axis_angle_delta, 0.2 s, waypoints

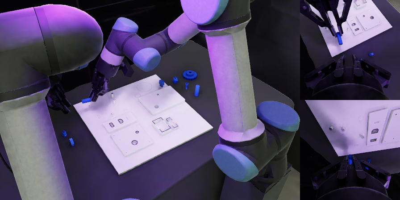R 551 18 89, 15 45 -88, -95 33 0, 13. L 572 124 80, -21 -35 -91, -83 55 -2, 26. Camera -272 427 835, 59 -48 -65, -63 -77 0

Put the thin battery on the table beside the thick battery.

right gripper: 0.0
left position: 0.3 -3.0 1.1; rotation: -0.23 0.19 0.95 13.1; gripper: 2.7
